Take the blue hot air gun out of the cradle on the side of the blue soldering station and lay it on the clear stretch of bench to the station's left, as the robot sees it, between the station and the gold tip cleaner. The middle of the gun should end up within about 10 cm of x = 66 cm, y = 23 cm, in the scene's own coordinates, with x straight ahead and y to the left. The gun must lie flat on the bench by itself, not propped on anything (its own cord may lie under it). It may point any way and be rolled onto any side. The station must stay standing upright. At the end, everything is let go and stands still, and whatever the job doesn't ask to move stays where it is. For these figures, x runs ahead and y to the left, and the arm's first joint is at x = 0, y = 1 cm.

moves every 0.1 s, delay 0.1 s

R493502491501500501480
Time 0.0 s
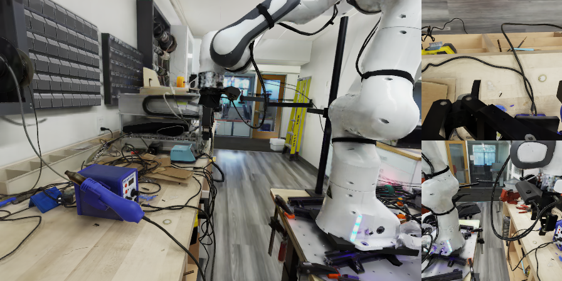C512 R498535427498599489491489401088e601421393

R486504482501501503480
R477506471502501505483
R471508463502503507493
R471509463502503508500
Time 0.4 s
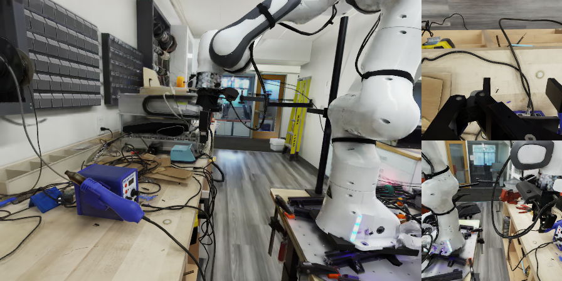C512 R494536423496600491492491401068e600421392

R471509462502504509500
R470510463502504510500
R469510462502505511500
R477508471501504508500
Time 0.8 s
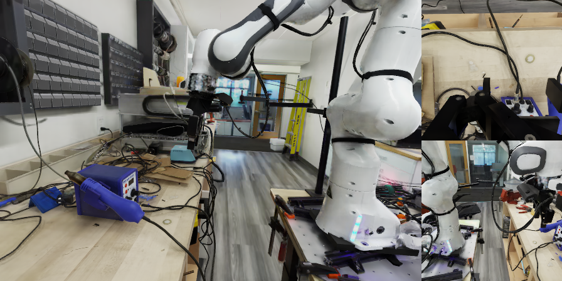C512 R485539412487599495492494401068e598421391

R477508471501504509500
R475509471502504510500
R471510466502505512500
R478509472502504509500
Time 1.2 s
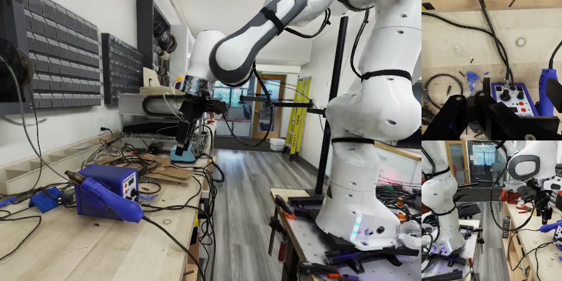C512 R478541403477597498490495401068e594421389

R477511472502504508500
R474511473503503509500
R470513470504503511500
R477512476503503508500
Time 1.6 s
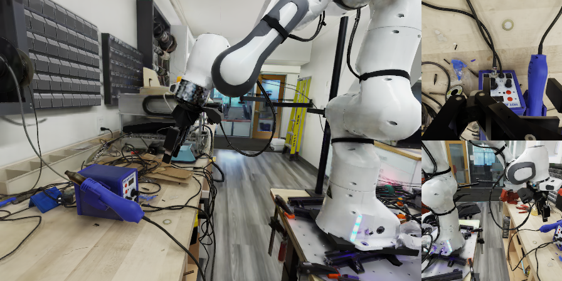C512 R470544394467594501487497401068e589421388

R476515476503503507500
R473515477503503507500
R468515477503503508500
R471513481501503507500
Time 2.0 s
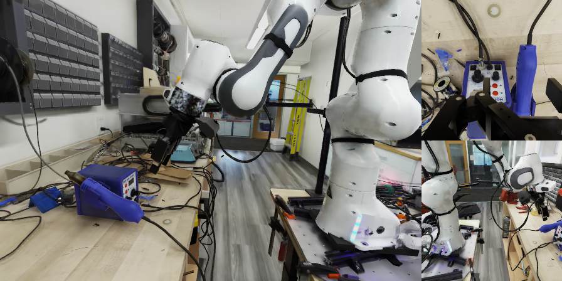C512 R464548386460591505486500401068e582423387

R472514484500503505500
R474514488500502503500
R475512490500502503500
R477511491
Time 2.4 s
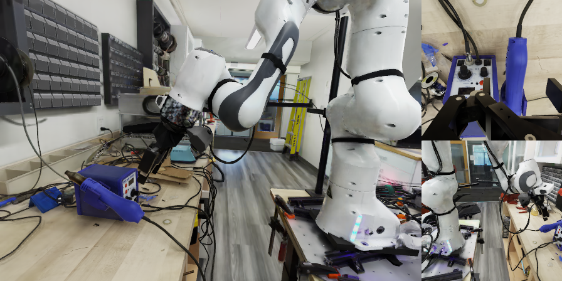C512 R459552380456590507484500401068e574425387

R480509492
R482507493
R484506494
R485505495
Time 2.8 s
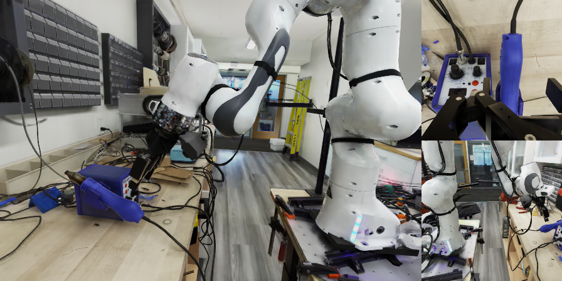C512 R455555378456589507483500401068e568427387

R486505495501500502500
R487505495
R489503497
R491501498
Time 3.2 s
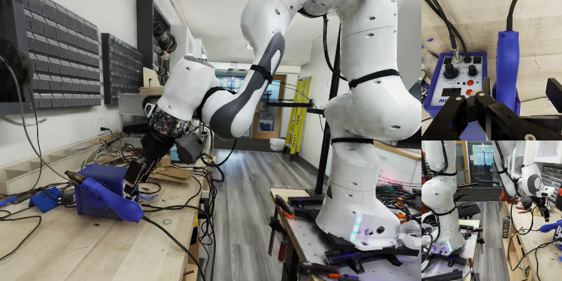C512 R453557376455589508484500401068e566428386

R492500500
R493499500
R494499500
R495499500
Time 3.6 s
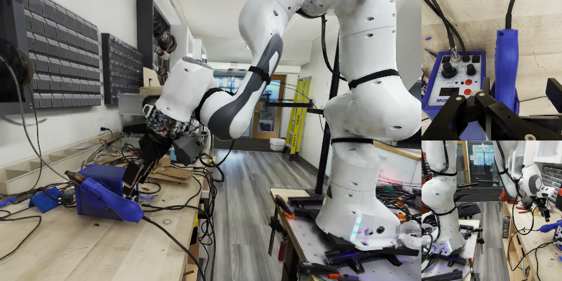C512 R451557376455589508484500401068e564429386

R497499500
hold
hold
hold
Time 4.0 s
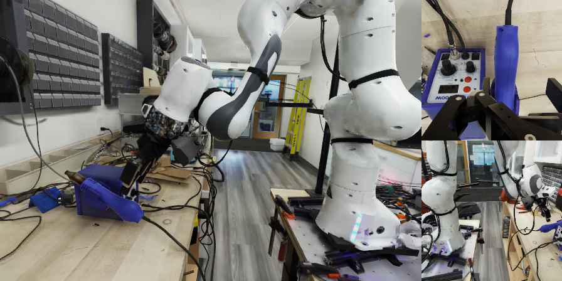C512 R450557376454588508483500401068e564429386

hold
R498509503
R495518507
R489528508500499500500
R485532507
R483531504
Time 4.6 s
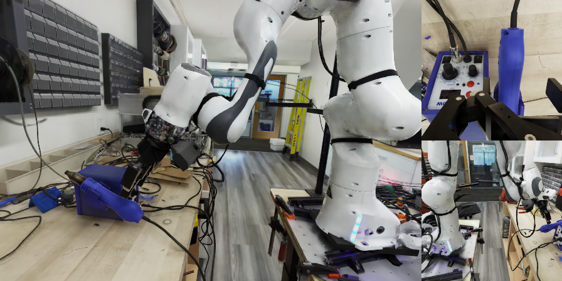C512 R450561378454588508484500401068e560431386

R486522501
R487518499
R489514499
R490512500
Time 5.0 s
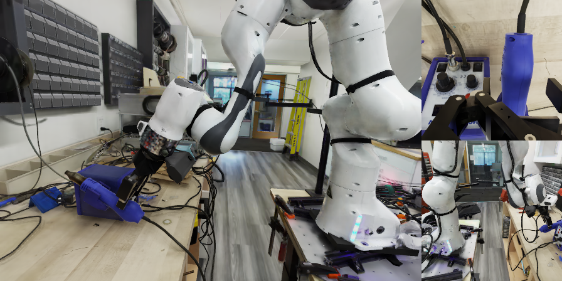C512 R446569379454589508484500401068e553436384

R491511501
R492510501
R492509501
R493509501
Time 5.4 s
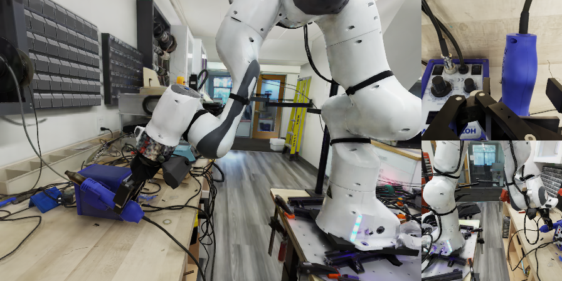C512 R444572379454589508484500401068e550438383

R493508500
R494506500
R496504500
R497502500
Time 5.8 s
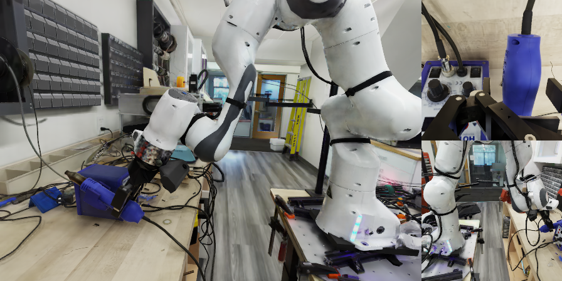C512 R443575379454589508484500401068e547440382

R498500500
hold
hold
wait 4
R500500500500499500460
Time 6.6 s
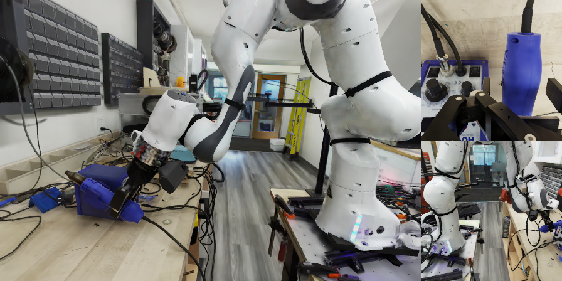C512 R442575379454588508484500401068e547440382

R500500500500499500460
R500500500500499500460
R500500501500500500460
R500500501500500500460
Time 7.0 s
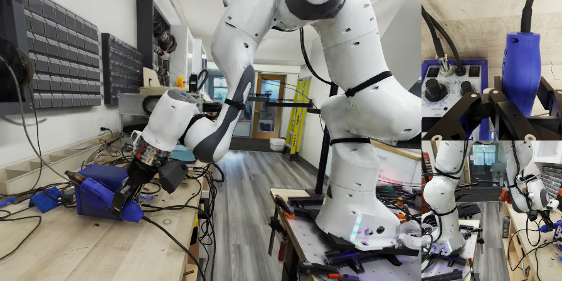C512 R442575379454588507484500401041e547440382

R500500501500500500462
R500500501500500500462
R500500501500500500462
hold
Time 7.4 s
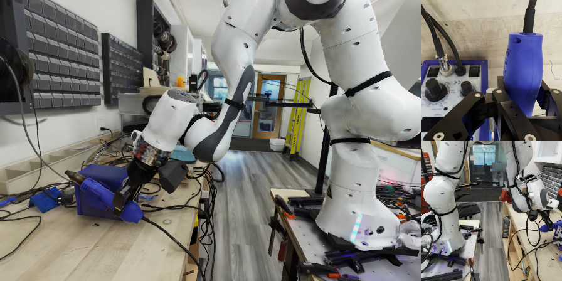C512 R442575379454588507484500401038e547440383

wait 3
R501492501
R502484500
R504469500
R505455500
R507458500
R510467500
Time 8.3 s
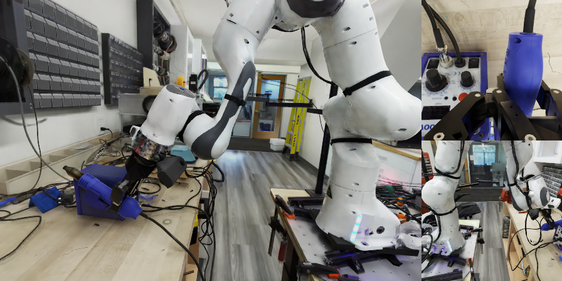C512 R441570379453588506485499401038e549439385

R513480500
R513489499
R511493499
R509493498
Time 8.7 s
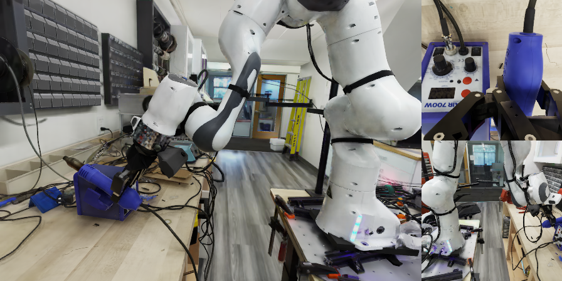C512 R441565380452588506485499401038e553436387

R507492498
R505492499
R503494501
R501497501
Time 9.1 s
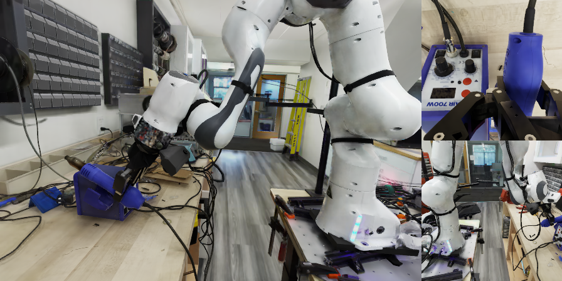C512 R443564379454588507485500401038e555434387

R500500501
R499502500
R498503500
R498502499
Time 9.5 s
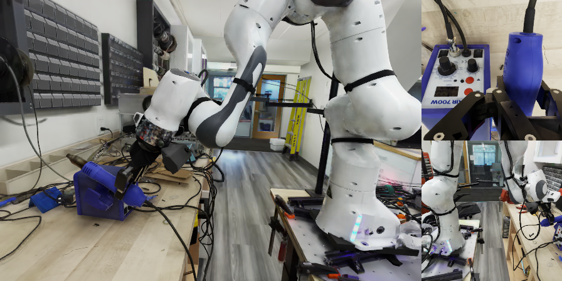C512 R444563379454588508484500401038e556433387

R497502499
R497502499
R497502499
R497502499
R497502499
R498501488
R498501477
R499501463499500496490
R500502454498501492490
R500502458498501490490
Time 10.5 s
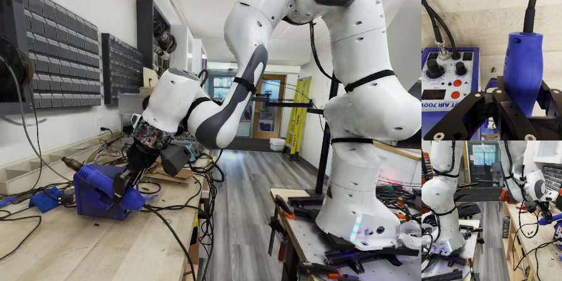C512 R445564373456589507485500401038e556434385

R500504458498500486490
R499507461498499483490
R497508471498499485490
R496513469497499484490
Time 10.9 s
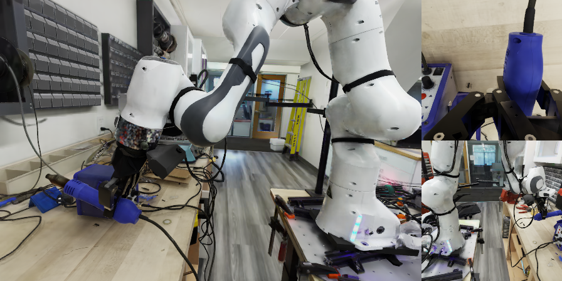C512 R447564359469595505484500401038e555434384

R496519467497500481490
R495517474498500485490
R493523473497500485490
R494528474497500484490
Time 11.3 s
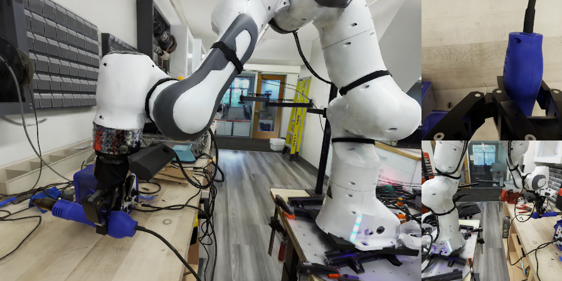C512 R448568350486599502485500401038e549439383

R495530475497500484490
R493532480498500488490
R492530486499500493490
R493527491499500496490
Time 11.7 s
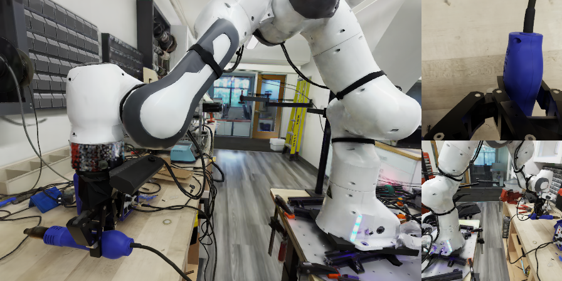C512 R448576343500600500485500401038e541446382

R494522494500500497490
R495517496
R495513497
R495511498
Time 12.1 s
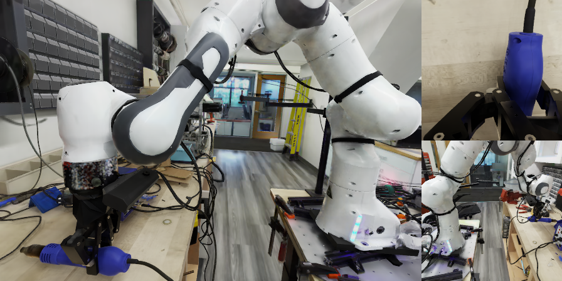C512 R448583341503600498485499401038e537451382

R495510499501501499490
R495511500
R495511501
R495509501
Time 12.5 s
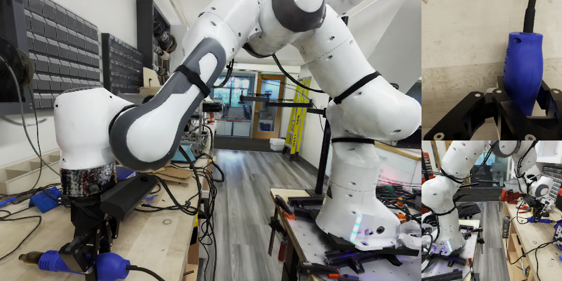C512 R448586340504600498485498401038e535453382

R495506501
R495503502
R495502503
R495501503
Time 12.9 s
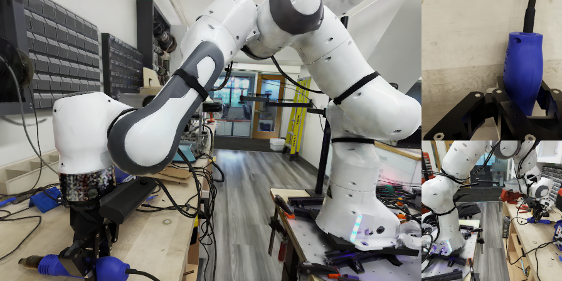C512 R448587339504600497485498401038e534454381

R496501502
R498501501
hold
hold
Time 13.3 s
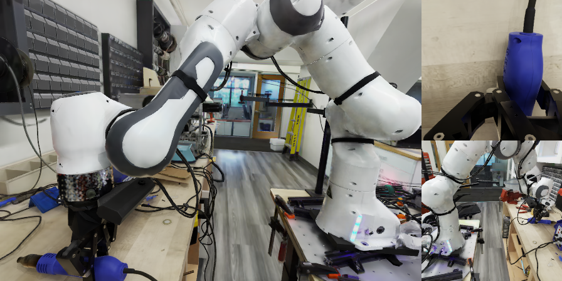C512 R447587340504600499485499401038e534454381

hold
hold
R501500501500500499540
R501500501500500499540
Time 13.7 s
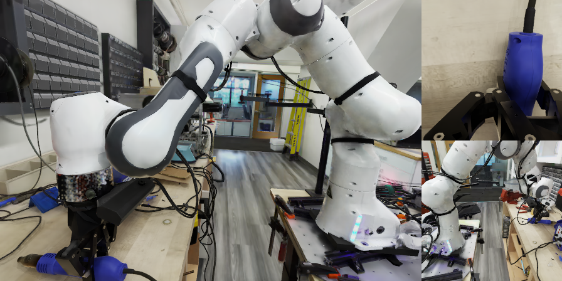C512 R447587340504600499485499401038e534455380

R501500500500500499540
R502500500500500499540
R502498500500500499532
R502495499500500500522
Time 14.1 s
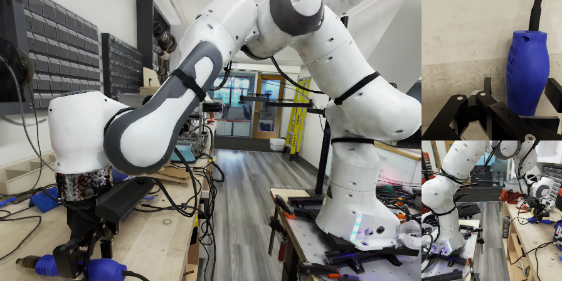C512 R446587340504600499484500401070e534455380

R502484499500500500514
R502473499
R504453499
R506437499
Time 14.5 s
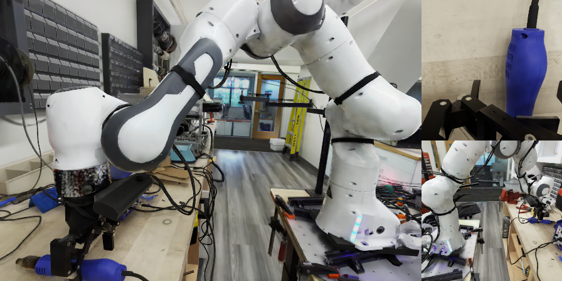C512 R446584340504600499484500401088e535453380

R511428500
R515426502
R515448503
R514471505
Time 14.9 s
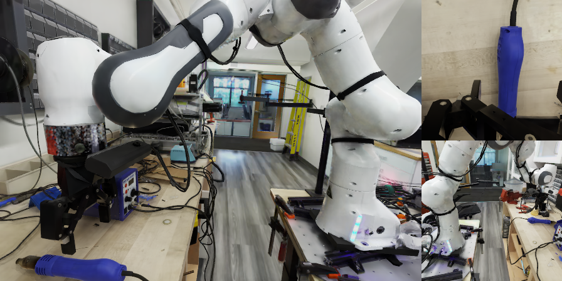C512 R445565338504600500482500402088e541446380

R513491506499497499500
R512501505499497499500
R510503505499497499500
R507500503
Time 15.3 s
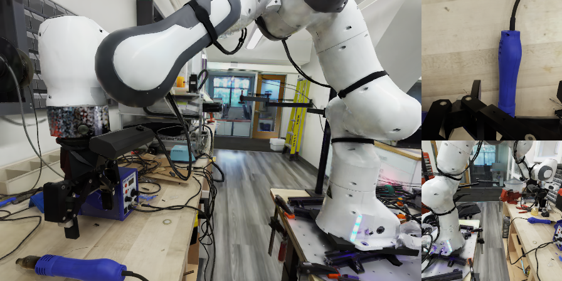C512 R447560339505600500483501401088e545442380

R503497501
R500496500
R499496499
R499498499
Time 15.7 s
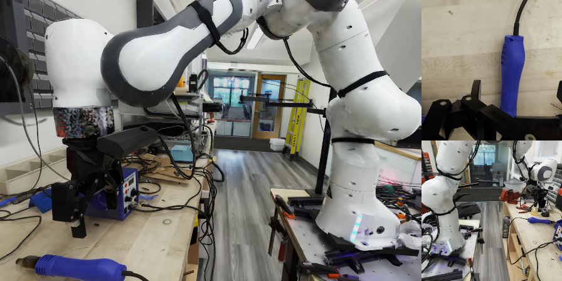C512 R449560340505600500485500401088e546442381

hold
hold
R499502500
R499502500
